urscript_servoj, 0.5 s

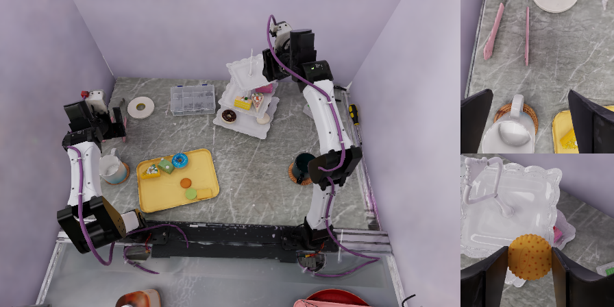R joints 16 115 131 -48 -12 -9, 509 -134 323, 75 42 -52, 50 -86 3, 47. L joints 24 71 60 -30 11 9, 326 423 193, 76 13 -64, 17 -99 0, 82. Camera -161 -13 972, 46 1 -89, 4 -100 1
servoj([0.2716, 2.0079, 2.2799, -0.8329, -0.2073, -0.1590]) # right
rq_move(121) # right
servoj([0.4232, 1.2380, 1.0448, -0.5229, 0.1881, 0.1634]) # left
rq_move(23) # left

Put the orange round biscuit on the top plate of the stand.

servoj([0.2809, 2.0745, 2.3113, -0.7807, -0.2345, -0.1467]) # right
rq_move(153) # right
